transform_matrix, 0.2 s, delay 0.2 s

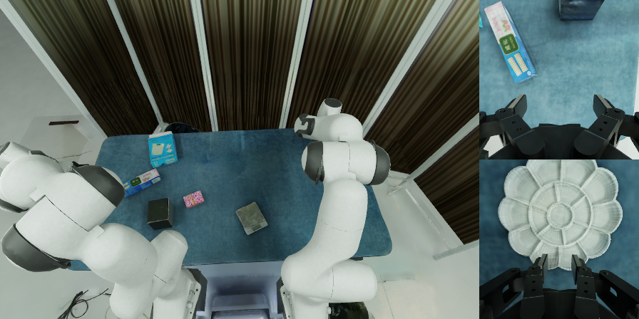R 649 -360 57, 0 1 -100, -100 4 0, 32. L 293 622 210, 2 -26 -97, -99 -16 2, 85. Camera -120 -21 1119, 55 3 -84, 3 -100 -2
right matrix: -0.038 -0.999 0.003 0.649 -0.999 0.038 0.005 -0.360 -0.005 -0.003 -1.000 0.057; gripper: 0.032
left matrix: 0.159 -0.987 0.021 0.293 -0.952 -0.159 -0.260 0.622 0.260 0.021 -0.965 0.210; gripper: 0.085

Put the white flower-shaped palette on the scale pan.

right matrix: -0.043 -0.999 -0.006 0.649 -0.999 0.043 0.001 -0.361 -0.001 0.006 -1.000 0.057
left matrix: 0.160 -0.987 0.020 0.293 -0.952 -0.159 -0.262 0.622 0.261 0.023 -0.965 0.210
